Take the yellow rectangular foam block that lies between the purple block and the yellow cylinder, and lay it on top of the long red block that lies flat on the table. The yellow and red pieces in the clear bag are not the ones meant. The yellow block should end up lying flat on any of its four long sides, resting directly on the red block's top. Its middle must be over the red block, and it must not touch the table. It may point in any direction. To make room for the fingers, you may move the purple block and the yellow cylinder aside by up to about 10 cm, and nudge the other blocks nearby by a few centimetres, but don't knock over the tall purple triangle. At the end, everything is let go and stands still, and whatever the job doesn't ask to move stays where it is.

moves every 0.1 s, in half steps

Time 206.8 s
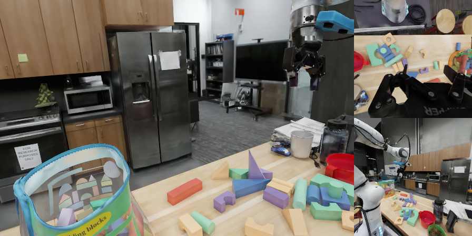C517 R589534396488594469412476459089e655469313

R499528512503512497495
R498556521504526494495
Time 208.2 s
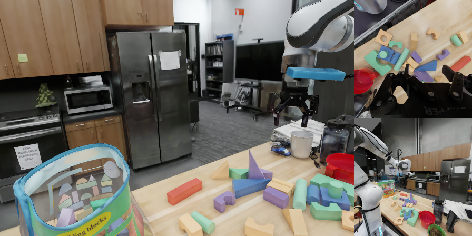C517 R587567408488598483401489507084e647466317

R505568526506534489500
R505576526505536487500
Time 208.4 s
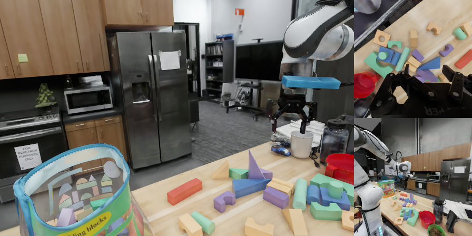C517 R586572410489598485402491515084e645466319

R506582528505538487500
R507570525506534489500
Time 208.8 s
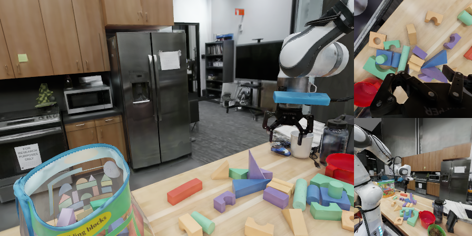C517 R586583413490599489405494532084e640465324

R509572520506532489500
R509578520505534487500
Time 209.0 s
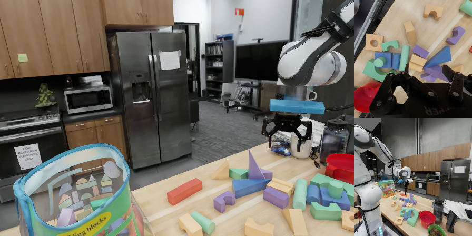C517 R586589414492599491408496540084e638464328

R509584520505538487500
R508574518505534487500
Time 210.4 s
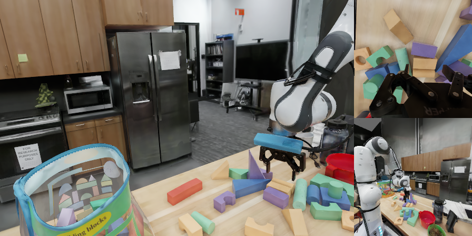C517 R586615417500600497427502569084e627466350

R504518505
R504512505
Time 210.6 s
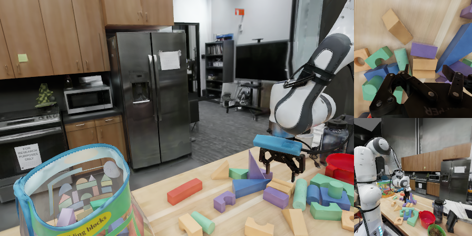C517 R586617417500600498428502569084e626467351

R506506504
R506502504
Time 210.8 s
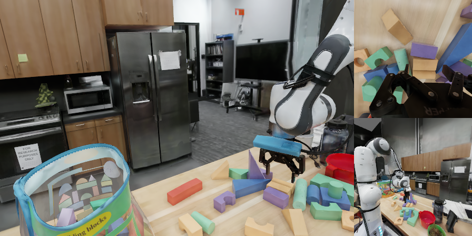C517 R586617417500600498428502569084e626467351

R507502506
R507502506
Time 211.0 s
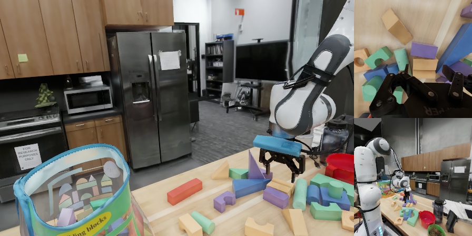C517 R587617417500600498428502570084e626467351

R504502505
hold
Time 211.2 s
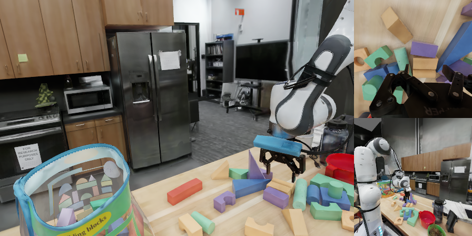C517 R587617418501600498428502570084e626467351

hold
hold
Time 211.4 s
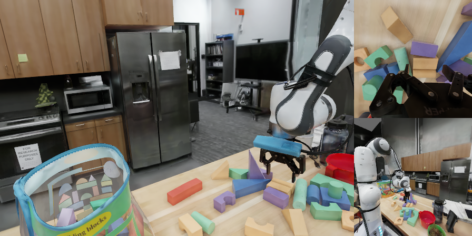C517 R587617418501600498429502570084e626467352

hold
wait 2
R494522505503500501500
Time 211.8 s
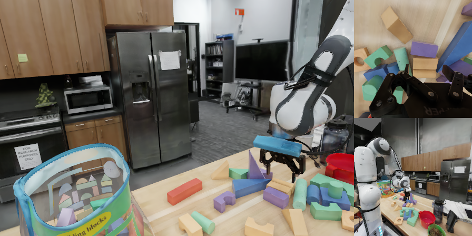C517 R587617418501600499429502570084e626467352

R488542508506500504500
R486556508507502506500
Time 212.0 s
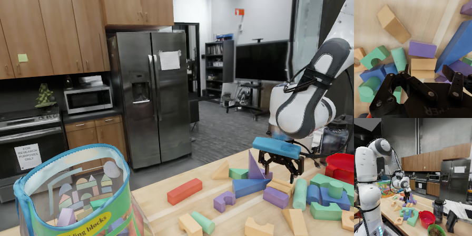C517 R586620419500600501428499570084e625468354

R490550502
R496540502
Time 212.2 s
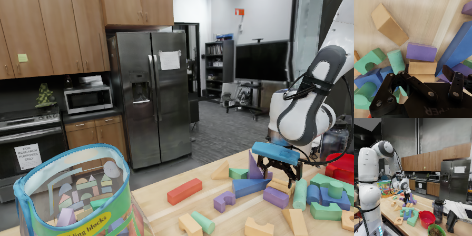C517 R585624418499600502429498570084e623469358

R502530504
R502526505503500501500
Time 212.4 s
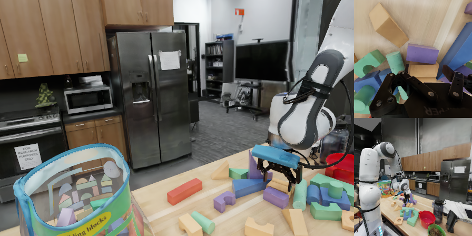C517 R584626418498600502429497570084e623470361

R503526507
R502522505
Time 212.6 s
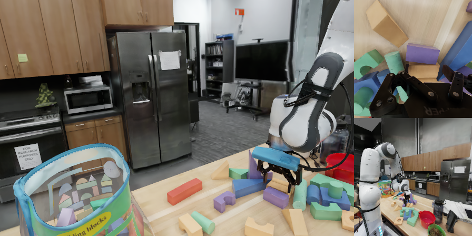C517 R585628419498600503429496570084e622471363

R502522504
R501520502502500499500
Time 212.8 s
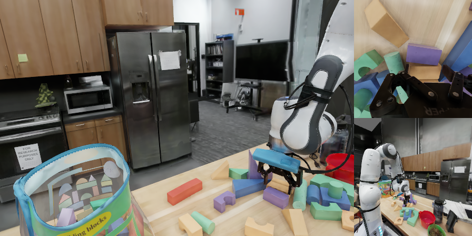C517 R585629419498600503429496570084e622472364

R499520503
R498518501
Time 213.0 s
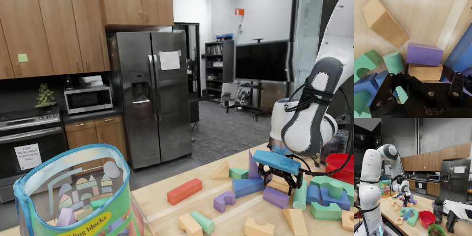C517 R585631418498600503429496570084e621472366

R498514501
R499510503
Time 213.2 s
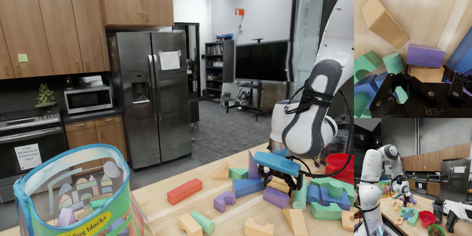C517 R585632418497600503429496570084e621473366

R497506503502500499460
R498502505502500499460
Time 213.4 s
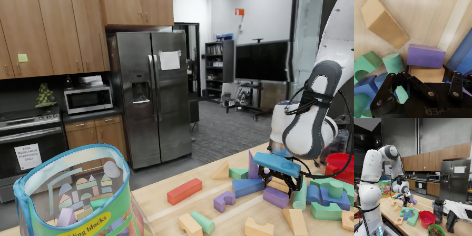C517 R585632418497600503429496570076e620473367

R498500505502500499460
R500500504502500499460
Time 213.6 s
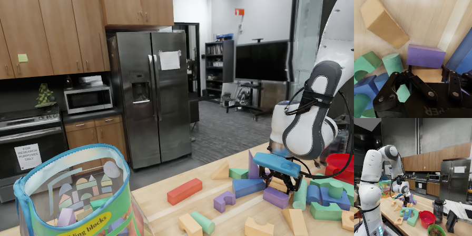C517 R585632418497600504429496570070e620473367

R500500504502500499460
R499500503502500499460
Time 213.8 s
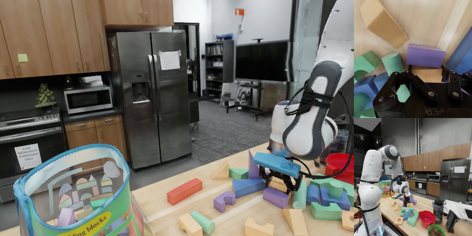C517 R585632418497600504429495570070e620473367

R498500501500500500460
hold
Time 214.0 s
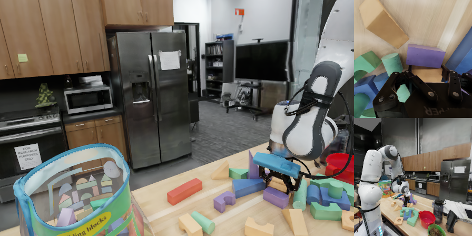C517 R585632418498600504429495570070e620473367

hold
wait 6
R504458498
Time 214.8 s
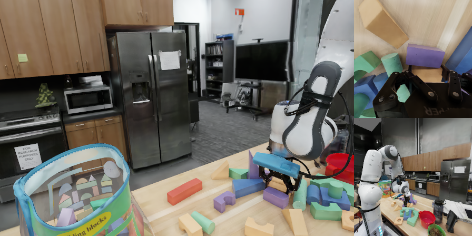C517 R585632419497600504429495570070e620473366

R505414498
R489376490
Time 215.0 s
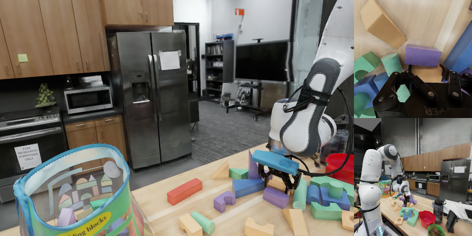C517 R584629419497600503430495571070e621472363

R471346480
R450366472
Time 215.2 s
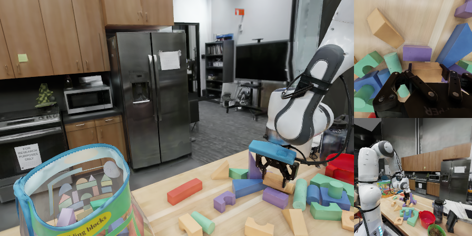C517 R580619419497600503430495571070e624468355

R434398466
R426432463498498496490
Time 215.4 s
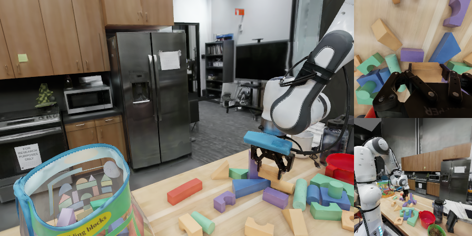C517 R575611417497600505429494570070e625466347

R442462469
R437478476
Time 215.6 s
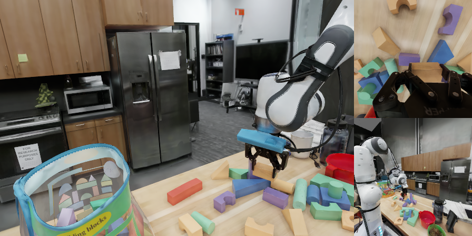C517 R570609415497600505428495569070e625466345

R429486484
R415492487
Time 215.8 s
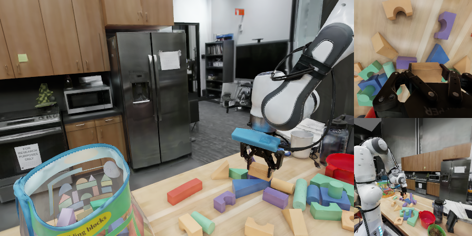C517 R564607414497600504429494570070e624466346

R428496491
R427504498496502495490
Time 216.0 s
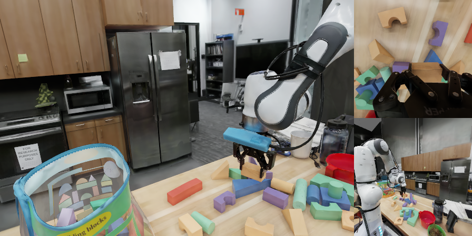C517 R558607413496600504429494570070e622467347

R425508503495500494490
R414508508497500493490
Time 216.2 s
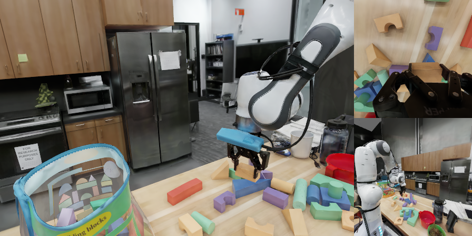C517 R553607413496600503429495570070e620467350

R429508508498500495490
R424510512498500495490
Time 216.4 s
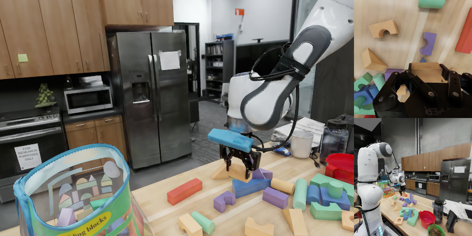C517 R546607414496600503429495570070e618469353

R423512515498500495490
R412512520498500495490
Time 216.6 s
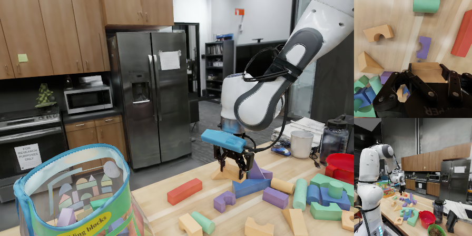C517 R541608414496600502429496570070e616470357

R429512517498500495490
R426512520499500494490
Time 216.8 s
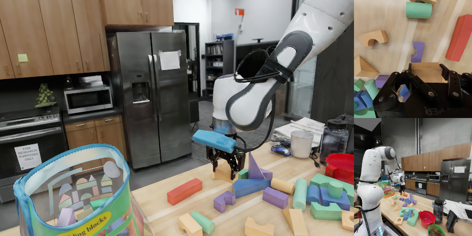C517 R535608415496600501429496570070e613472360

R424512525499500492490
R413512530499502492490
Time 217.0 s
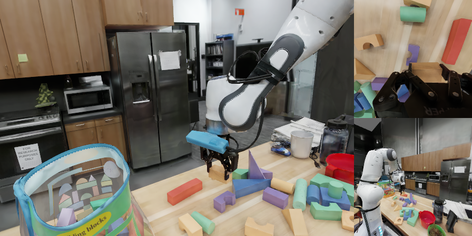C517 R529609416496600501429497570070e610475363

R429510527499502494490
R427514533499500494490
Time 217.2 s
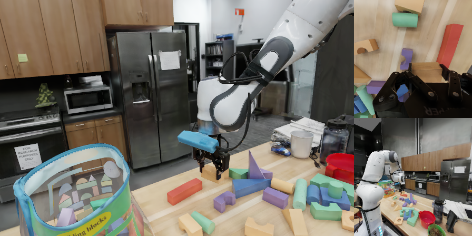C517 R523609418496600500429497570070e607477366

R427514537501500493490
R420514542501500493490
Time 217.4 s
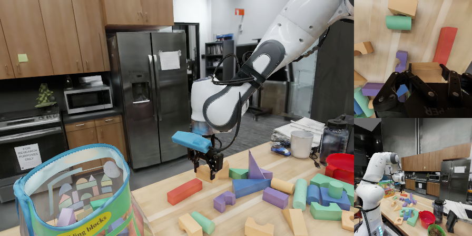C517 R518610420497600500429498570070e604480369

R431512537501500493490
R437512535501500493490
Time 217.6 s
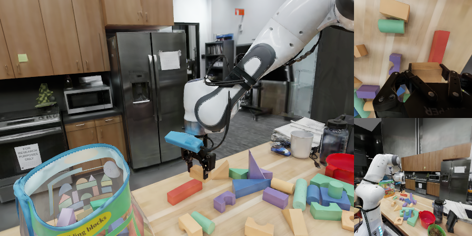C517 R512611422497600499429498570070e601483371

R446510535503500492490
R453506532503500492490
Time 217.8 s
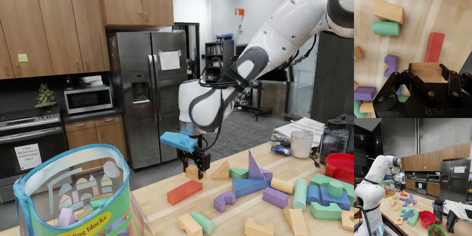C517 R508612424497600499429499570070e598486373

R458504530503500492490
R468504525503500492490
